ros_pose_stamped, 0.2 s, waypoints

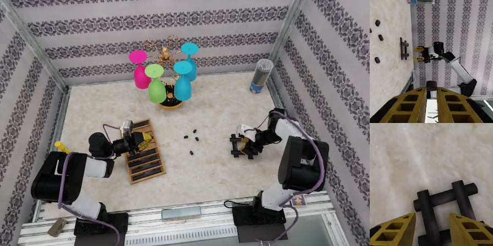R 281 -286 69, 16 54 -83, 94 -34 -4, 37. L 277 111 176, 25 -97 0, 0 0 100, 10. Camera -127 -14 933, 53 -2 -85, -5 -100 0
right_pose: {position: {x: 0.2809, y: -0.2864, z: 0.0695}, orientation: {x: -0.787, y: -0.543, z: -0.228, w: 0.184}}
right_gripper: {position: 0.0367}
left_pose: {position: {x: 0.2773, y: 0.1107, z: 0.1764}, orientation: {x: 0.702, y: 0.089, z: 0.090, w: 0.700}}
left_gripper: {position: 0.0100}

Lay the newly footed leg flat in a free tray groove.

right_pose: {position: {x: 0.2702, y: -0.3034, z: 0.0550}, orientation: {x: -0.698, y: -0.664, z: -0.192, w: 0.189}}
right_gripper: {position: 0.0375}
left_pose: {position: {x: 0.2698, y: 0.1132, z: 0.1735}, orientation: {x: 0.702, y: 0.097, z: 0.078, w: 0.702}}
left_gripper: {position: 0.0047}
